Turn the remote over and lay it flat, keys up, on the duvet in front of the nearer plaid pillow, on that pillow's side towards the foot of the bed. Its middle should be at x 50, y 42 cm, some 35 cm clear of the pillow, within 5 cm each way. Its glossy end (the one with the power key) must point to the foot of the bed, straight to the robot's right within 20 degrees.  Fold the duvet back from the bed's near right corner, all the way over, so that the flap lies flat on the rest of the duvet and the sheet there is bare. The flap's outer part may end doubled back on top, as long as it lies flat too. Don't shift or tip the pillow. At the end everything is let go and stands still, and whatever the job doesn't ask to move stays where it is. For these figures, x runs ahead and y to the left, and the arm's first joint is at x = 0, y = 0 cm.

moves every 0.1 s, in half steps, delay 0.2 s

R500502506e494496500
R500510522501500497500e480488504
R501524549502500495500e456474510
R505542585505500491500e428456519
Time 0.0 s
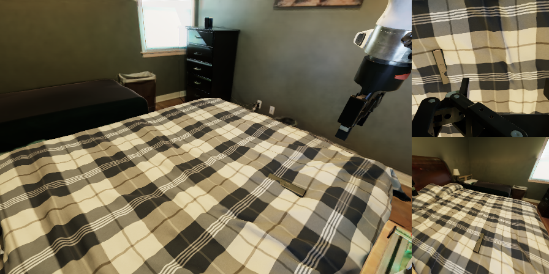C531 R586558352504599511422510439086e665500256

R513560618505498487500e397440534
R523582642504496483500e373428555
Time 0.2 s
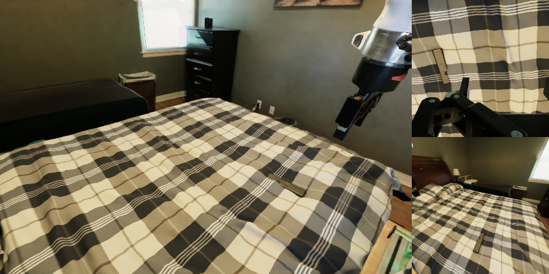C531 R586559354504599512421510439086e663499257

R535602661500494480500e359422583
R550624672499492481500e353420616
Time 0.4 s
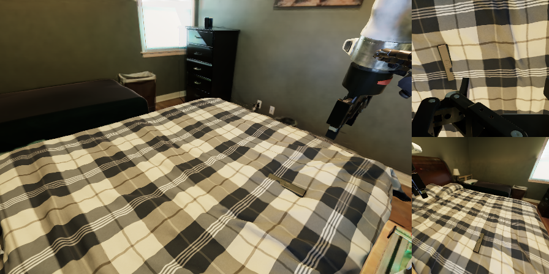C531 R587565365507599514422514440086e655495259

R566644674495488483500e360426647
R581664668490484487500e375436678
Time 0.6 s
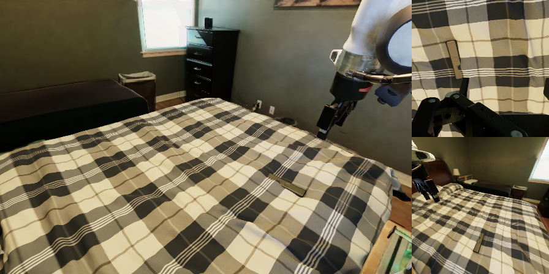C531 R590570374510598515422517439086e648491263

R595682653488482492500e401452704
R600696636487480499500e431470724
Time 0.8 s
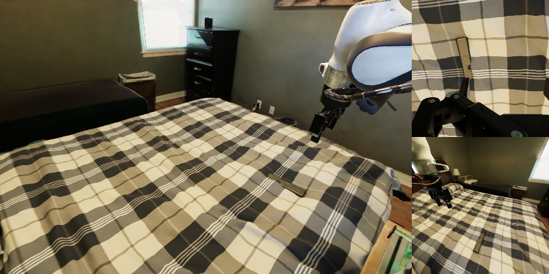C531 R595581386513598515424520438086e638486272

R602706614485478506500e469490736
R596708590487478516500e511510738
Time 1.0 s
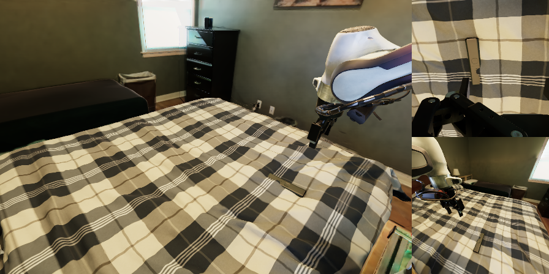C531 R605597399515598512428519433086e629482289

R584704571490478524500e552530732
R572694552497482529500e584550716
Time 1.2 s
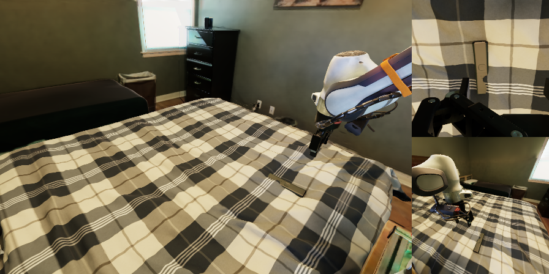C531 R614613406512599510431515429086e628481305

R560678540504484535500e611566692
R543656534511488541500e639580665
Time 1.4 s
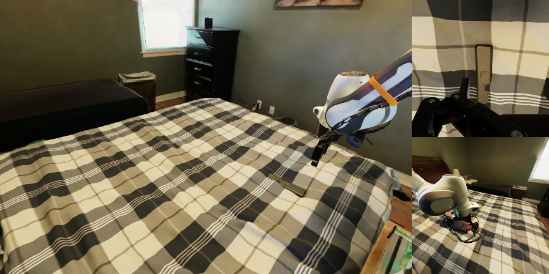C531 R619624409507599508433511427086e631482317

R527632532516492543500e654590635
R515608531520496542500e659594605
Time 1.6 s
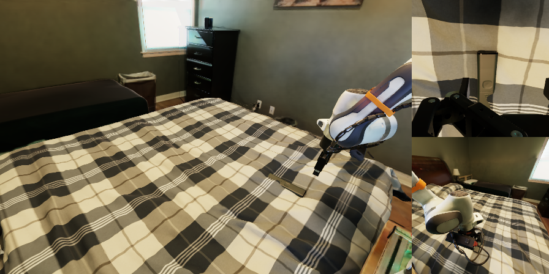C531 R624637410499600509434506425086e637486330

R503580533523500540500e651594576
R498558536525502535500e638590551
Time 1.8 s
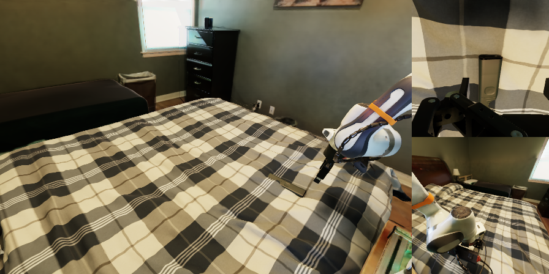C531 R628646411489599512435502424086e648492339

R498538538525504529500e619580530
R497524534521504524500e595566519
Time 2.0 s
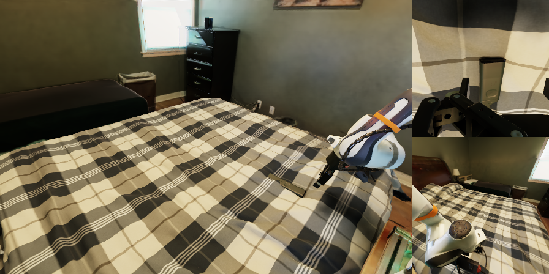C531 R629653412480596517434500425086e658498345

R499512529516506517500e567548509
R499506524511504511500e539530505
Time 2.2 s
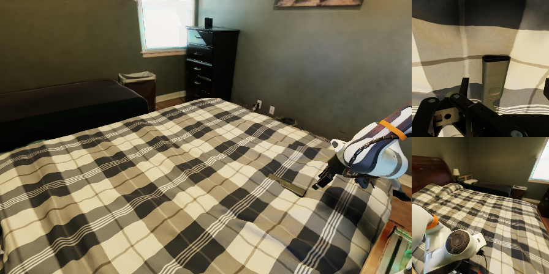C531 R629656414473593524434500425086e668504347

R496498521507502506500
R494494518
